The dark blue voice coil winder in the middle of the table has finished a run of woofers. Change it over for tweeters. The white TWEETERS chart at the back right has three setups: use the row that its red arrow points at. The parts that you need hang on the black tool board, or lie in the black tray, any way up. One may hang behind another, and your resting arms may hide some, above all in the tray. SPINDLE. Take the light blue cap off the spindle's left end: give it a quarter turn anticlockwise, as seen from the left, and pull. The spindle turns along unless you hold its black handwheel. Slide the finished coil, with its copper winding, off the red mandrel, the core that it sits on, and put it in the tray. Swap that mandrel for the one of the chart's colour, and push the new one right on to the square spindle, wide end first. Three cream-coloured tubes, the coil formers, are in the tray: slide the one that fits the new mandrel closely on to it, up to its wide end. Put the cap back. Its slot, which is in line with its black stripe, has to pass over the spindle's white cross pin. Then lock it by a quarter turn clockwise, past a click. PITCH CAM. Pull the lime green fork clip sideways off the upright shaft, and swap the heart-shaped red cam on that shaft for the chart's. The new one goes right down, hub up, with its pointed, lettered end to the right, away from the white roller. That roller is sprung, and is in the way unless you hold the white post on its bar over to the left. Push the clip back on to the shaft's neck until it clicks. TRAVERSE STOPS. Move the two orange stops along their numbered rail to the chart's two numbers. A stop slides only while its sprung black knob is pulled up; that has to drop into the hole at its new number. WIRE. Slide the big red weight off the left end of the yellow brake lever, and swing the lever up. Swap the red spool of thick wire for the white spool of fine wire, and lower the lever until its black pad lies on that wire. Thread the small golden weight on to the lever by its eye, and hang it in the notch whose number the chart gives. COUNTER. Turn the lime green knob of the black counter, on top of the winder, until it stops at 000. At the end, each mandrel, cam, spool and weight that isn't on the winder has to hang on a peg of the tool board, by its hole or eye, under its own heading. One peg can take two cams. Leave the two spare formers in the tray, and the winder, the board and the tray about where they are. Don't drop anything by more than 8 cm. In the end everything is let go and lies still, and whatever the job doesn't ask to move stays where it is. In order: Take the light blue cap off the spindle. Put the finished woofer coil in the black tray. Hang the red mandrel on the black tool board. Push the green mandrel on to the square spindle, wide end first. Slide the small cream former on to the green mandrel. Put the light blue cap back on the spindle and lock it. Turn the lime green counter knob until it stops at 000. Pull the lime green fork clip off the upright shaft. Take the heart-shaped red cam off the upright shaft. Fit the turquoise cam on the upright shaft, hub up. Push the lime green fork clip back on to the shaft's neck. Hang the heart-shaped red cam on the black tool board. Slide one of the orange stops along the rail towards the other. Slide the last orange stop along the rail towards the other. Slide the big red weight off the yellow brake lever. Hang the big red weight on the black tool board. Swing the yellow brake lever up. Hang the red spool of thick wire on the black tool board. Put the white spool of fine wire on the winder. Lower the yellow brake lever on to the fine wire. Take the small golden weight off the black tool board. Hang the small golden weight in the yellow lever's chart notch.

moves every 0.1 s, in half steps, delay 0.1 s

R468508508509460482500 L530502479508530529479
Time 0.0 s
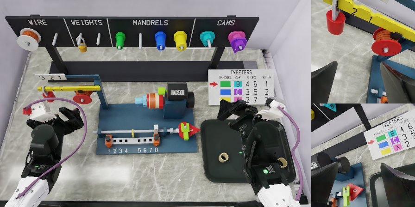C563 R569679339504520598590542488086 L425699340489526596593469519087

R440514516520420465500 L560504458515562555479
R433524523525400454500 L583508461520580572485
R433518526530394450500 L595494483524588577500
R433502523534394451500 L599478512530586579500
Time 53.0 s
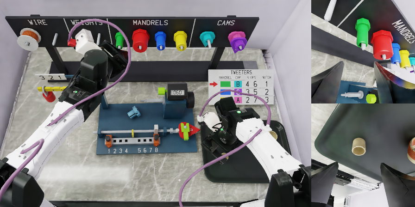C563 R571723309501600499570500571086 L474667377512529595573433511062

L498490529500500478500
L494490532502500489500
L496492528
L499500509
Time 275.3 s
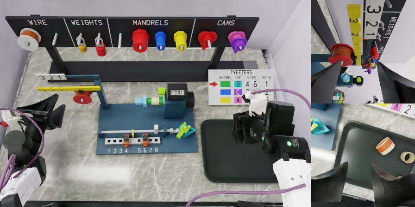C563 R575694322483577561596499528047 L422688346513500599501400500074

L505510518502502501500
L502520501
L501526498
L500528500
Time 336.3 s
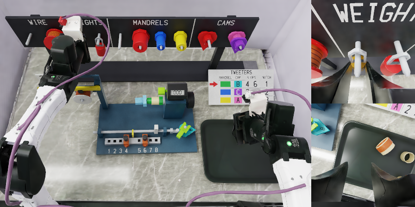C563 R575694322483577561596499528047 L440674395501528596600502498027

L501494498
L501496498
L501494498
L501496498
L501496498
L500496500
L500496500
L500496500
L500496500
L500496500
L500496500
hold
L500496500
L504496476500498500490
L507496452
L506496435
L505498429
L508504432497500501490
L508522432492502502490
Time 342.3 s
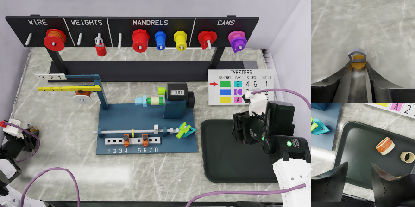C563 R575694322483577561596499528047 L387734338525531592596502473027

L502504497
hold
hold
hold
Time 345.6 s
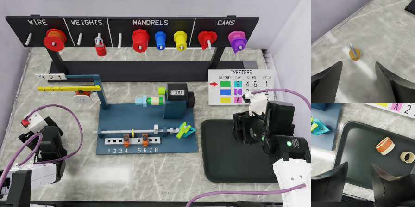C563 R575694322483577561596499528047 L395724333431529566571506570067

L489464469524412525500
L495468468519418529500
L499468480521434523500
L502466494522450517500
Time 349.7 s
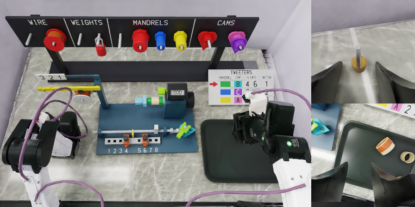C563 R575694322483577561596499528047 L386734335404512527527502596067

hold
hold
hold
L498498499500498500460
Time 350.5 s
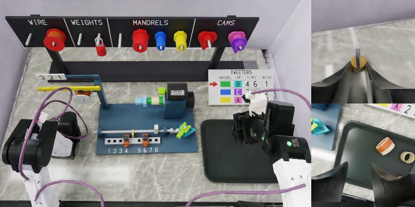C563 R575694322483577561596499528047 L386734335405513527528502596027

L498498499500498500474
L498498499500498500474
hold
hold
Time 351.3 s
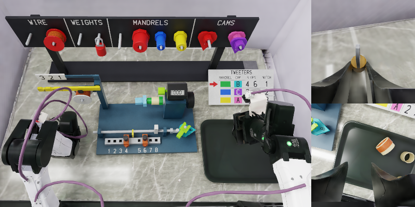C563 R575694322483577561596499528047 L386734335404513527527502596027

L502410511502508501490
L507390530514516497490
L517394551516544501490
L524406563514568504490
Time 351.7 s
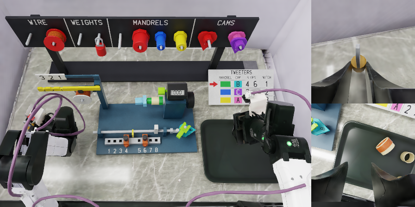C563 R575694322483577561596499528047 L386722336405513530530501595027

L530422564507584507490
L534424569507592507490
L540416574510596507490
L546414573511598505490
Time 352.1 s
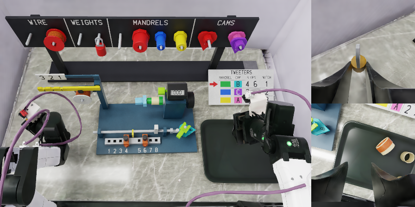C563 R575694322483577561596499528047 L387716341420517557559504581027

L549402575515600507490
L554396575515600510490
L555398569514600511490
L559396567514602511490
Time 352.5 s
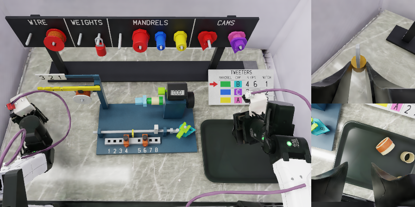C563 R575694322483577561596499528047 L388707347447517583584501554027

L554394568517598511490
L547392564518594512490
L535398553520574513490
L524406544521554516490
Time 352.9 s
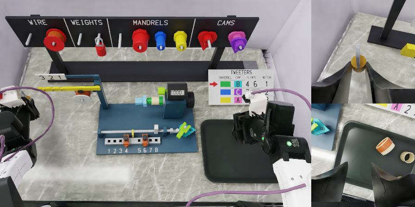C563 R575694322483577561596499528047 L389698354480517596598498521027

L548442526518534512490
L569472511513520509490
L562490507509516508490
L547498504508514510490
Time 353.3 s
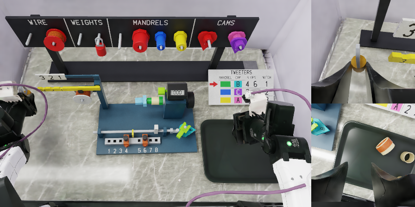C563 R575694322483577561596499528047 L394696356494517598600497507027

L518478505512510510490
L506466509517506511490
L505464508518506512490
L503462509518506512490
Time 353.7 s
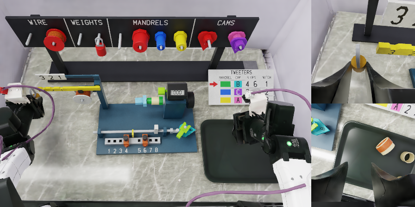C563 R575694322483577561596499528047 L398699356497520598600496504027

L503462509518506512490
L503460509518506512490
L503460509518506512490
L505460510518506512490
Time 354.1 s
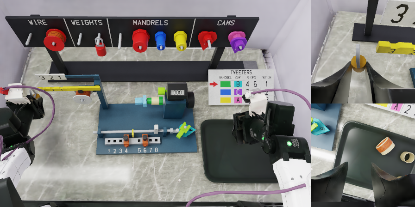C563 R575694322483577561596499528047 L398699356497520598600497504027

L502460511518504509490
L501466510515502507490
L502472508511502505490
L502482504508500503490
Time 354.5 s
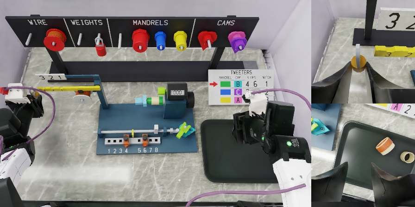C563 R575694322483577561596499528047 L398696357498515599600500502027

L501490503
L500496500
hold
hold
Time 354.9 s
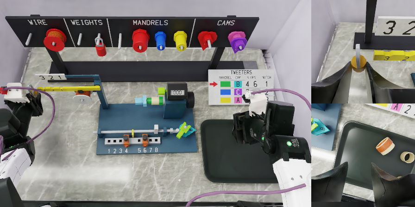C563 R575694322483577561596499528047 L398694357498512599600502502027

L499504497
L498504499
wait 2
L504502498
L510502499
L517502499
L523502501
L523502501
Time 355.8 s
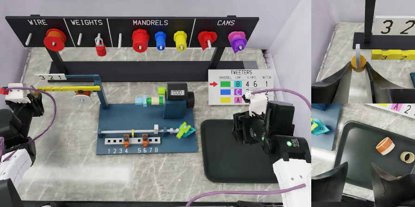C563 R575694322483577561596499528047 L399694357499512599600502501027

L519504500
L512504500497498498490
L509506501
L506506499
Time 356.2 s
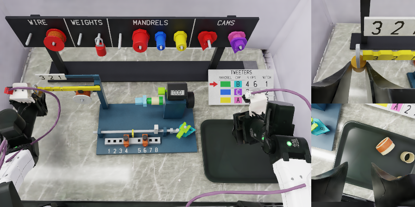C563 R575694322483577561596499528047 L402693357499511599600502501027

L506508499
L503508499
L503510499
L504510500
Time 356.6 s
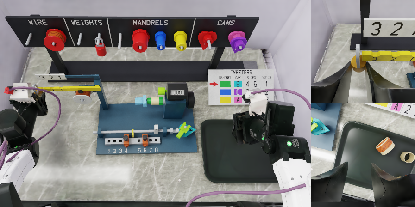C563 R575694322483577561596499528047 L402693357499511599600503501027

L504510500
L503508499
L503506499
hold
hold
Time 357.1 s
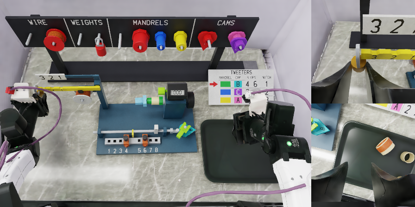C563 R575694322483577561596499528047 L403695357498513599600501501027

hold
hold
hold
L499496502
L499496502
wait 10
L502496501
L502496501
L506496502
L511496502
L516496501
L516496501
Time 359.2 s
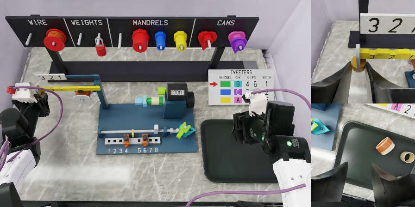C563 R575694322483577561596499528047 L404695357499514599600501501027

L513496499
L513498499
L512502496
L512504496
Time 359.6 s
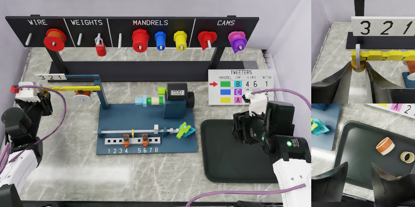C563 R575694322483577561596499528047 L407694358500513599600502500027

L512506496
L515506495
L513508494
L514508493
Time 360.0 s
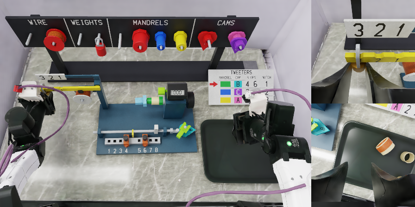C563 R575694322483577561596499528047 L409693358500512599600502500027

L514510493
L516512494
L519512493
L517514492
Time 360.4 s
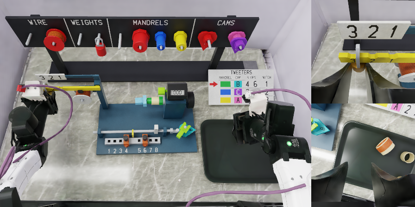C563 R575694322483577561596499528047 L411693358499512599600502501027

L515512491
L515512491
L517512492
L517512492
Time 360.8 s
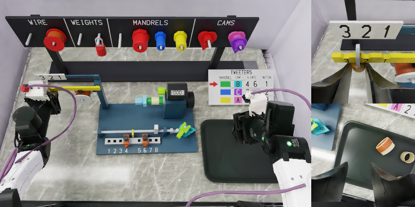C563 R575694322483577561596499528047 L414693358499512599600502501027

L517514492498496496490
L514512493
L513512492
L514510493
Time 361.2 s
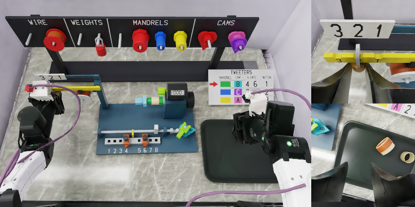C563 R575694322483577561596499528047 L417693358499512599600502501027

L514510493
L514508493
L514508493
L514508493
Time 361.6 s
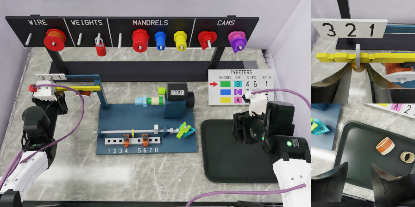C563 R575694322483577561596499528047 L419693358498513599600501501027

L514508493
L516506494
L514506493
L514506493500498500490
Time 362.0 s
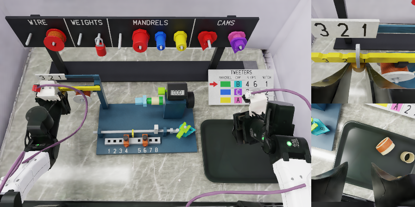C563 R575694322483577561596499528047 L422693358499512599600501501027

L512508493
L510510495501500498490
L504516493
L502522494
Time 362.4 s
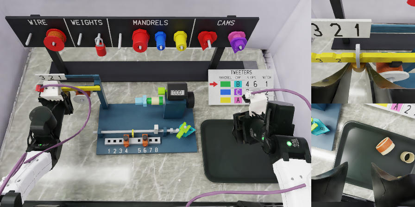C563 R575694322483577561596499528047 L424693358499512599600502501027

L502528494498500499490
L500528496
L500528496
L500530496
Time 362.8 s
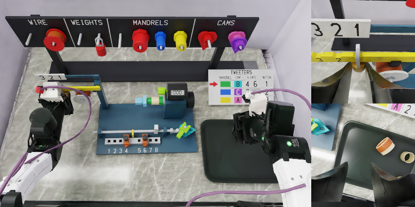C563 R575694322483577561596499528047 L424693358499510599600501501027

L500530496494500498490
L500530496493500500490
L500530496493500500490
L500528496493500500490
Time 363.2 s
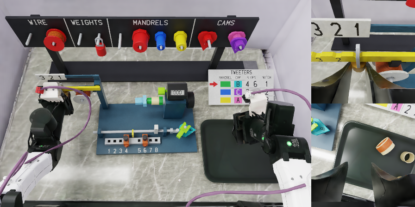C563 R575694322483577561596499528047 L424694358499511599600501501027

L500518496
L501506498
hold
hold
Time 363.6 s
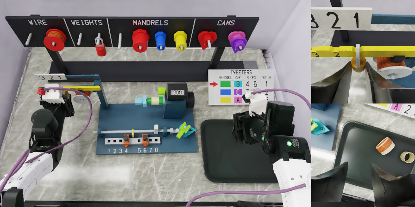C563 R575694322483577561596499528047 L424697358499513599600501501027

L501500498500500500514
L500500500500500500510
L500500500500500500510
L499504497
L499506497
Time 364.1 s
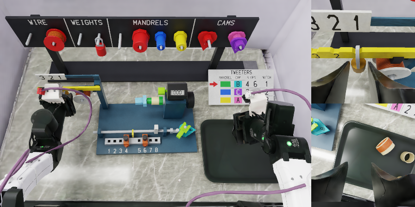C563 R575694322483577561596499528047 L424696358499512599600501501037

L499508497
L499508497
L499508497
L500506486
L499502476496500500500
L501500451
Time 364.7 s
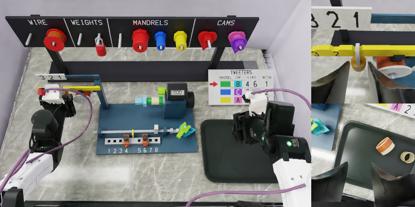C563 R575694322483577561596499528047 L424697357499513599600501501037

L501492432496498500500
L502492427
L500494433496498500500
L498504456496498500500
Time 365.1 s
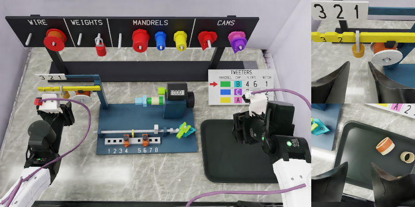C563 R575694322483577561596499528047 L425694348500511599600501500037

L498514470494498501500
L498520484493500500500
L498518492493500500500
L498510496
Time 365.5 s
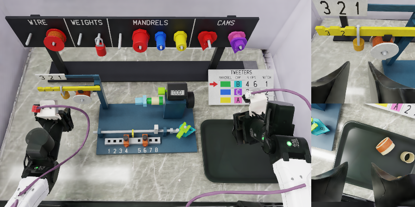C563 R575694322483577561596499528047 L425694343499511599600501500037

L498506496
L497506498
L497504498
L497504498
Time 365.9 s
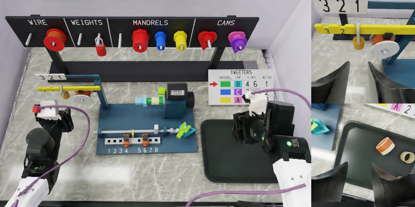C563 R575694322483577561596499528047 L425694343499512599600501500037

hold
hold
hold
hold
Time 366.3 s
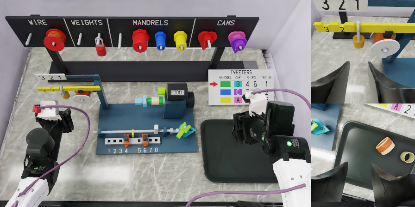C563 R575694322483577561596499528047 L425695343499513599600501500037

hold
hold
hold
hold
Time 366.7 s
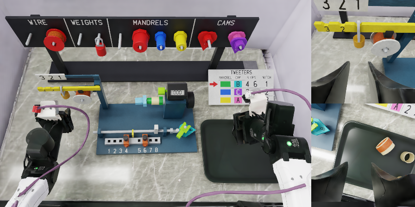C563 R575694322483577561596499528047 L425695343499513599600501501037

hold
hold
hold
hold
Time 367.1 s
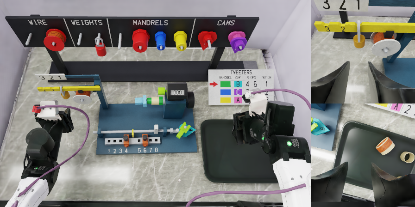C563 R575694322483577561596499528047 L425695343499513599600501501037

hold
hold
hold
hold
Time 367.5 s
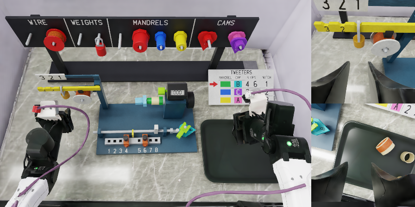C563 R575694322483577561596499528047 L425695343499513599600501500037

done
